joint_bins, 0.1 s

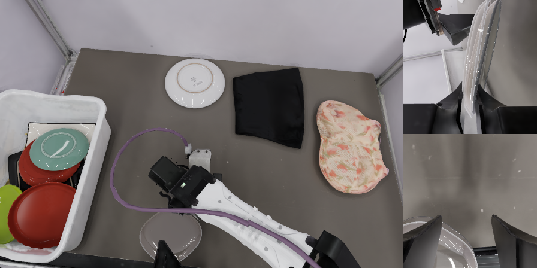R joints 56 120 95 -60 16 53, 235 19 60, 25 -8 -97, 4 -100 9, 69. L joints -99 109 56 -71 -72 -36, 124 87 110, 96 2 -27, -27 -2 -96, 12. Camera 124 4 770, 41 4 -91, 10 -99 1

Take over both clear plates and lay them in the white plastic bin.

122 121 120 130 127 121 195 129 126 127 130 127 131 0
